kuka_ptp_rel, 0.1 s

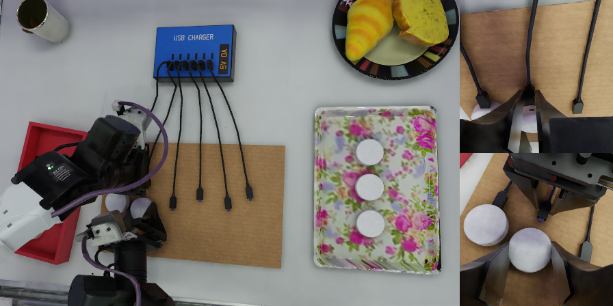R joints 73 122 64 20 52 28, 255 112 24, 89 24 -39, 28 -96 4, 48. L joints -32 113 79 -46 -6 -26, 317 106 27, 20 -1 -98, -10 -100 -1, 11. Camera 300 -206 705, 11 19 -98, 2 -98 -19

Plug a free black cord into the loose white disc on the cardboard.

R: PTP_REL {A1 0.01, A2 0.01, A3 -0.14, A4 0.22, A5 0.01, A6 -0.02}
R: GRIP(35.5)
L: GRIP(0.0)
